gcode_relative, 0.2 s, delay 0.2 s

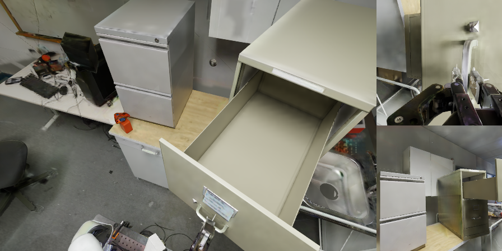R 230 -348 538, 86 -7 -50, 49 -13 86, 13. Camera 96 -345 1110, 58 25 -77, 40 -92 0

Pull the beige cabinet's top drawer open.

G91 G1 X-14.6 Y4.1 Z0.0 A0.0 B0.0 C0.0 S0.1
